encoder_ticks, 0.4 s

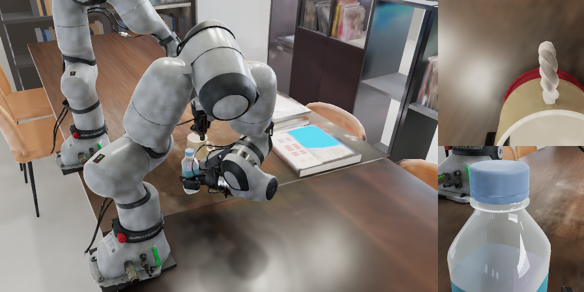R joints -61 31 51 -156 46 123 -161, 240 -97 77, -34 90 -28, 94 35 0, 89. L joints -20 2 -9 -149 11 152 21, 391 95 78, 6 5 -100, -87 -49 -8, 6. Camera -182 -1075 838, 41 75 -52, 88 -48 0
1358,2403,2628,277,2571,3449,220,89,1818,2075,1948,348,2177,3783,2287,6

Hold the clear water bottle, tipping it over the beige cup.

1339,2437,2639,281,2558,3463,230,31,1817,2099,1951,356,2189,3805,2282,0
